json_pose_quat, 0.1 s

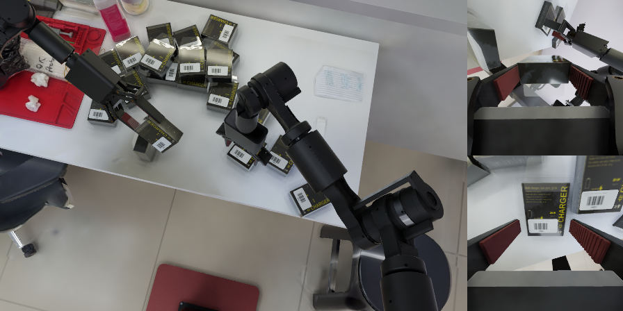R 514 -57 46, 0 1 -100, -37 -93 -1, 84. L 488 164 188, -34 -81 -47, 29 -57 77, 73. Camera 208 -105 1130, 26 6 -96, 23 -97 0
{"right": {"position": [0.514, -0.057, 0.046], "rotation": [0.005, -0.982, 0.190, 0.002], "gripper": 0.084}, "left": {"position": [0.488, 0.164, 0.188], "rotation": [0.463, 0.857, 0.046, -0.222], "gripper": 0.073}}

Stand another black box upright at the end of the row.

{"right": {"position": [0.513, -0.057, 0.034], "rotation": [0.001, -0.982, 0.187, 0.001], "gripper": 0.086}, "left": {"position": [0.487, 0.158, 0.182], "rotation": [0.434, 0.878, -0.018, -0.199], "gripper": 0.069}}
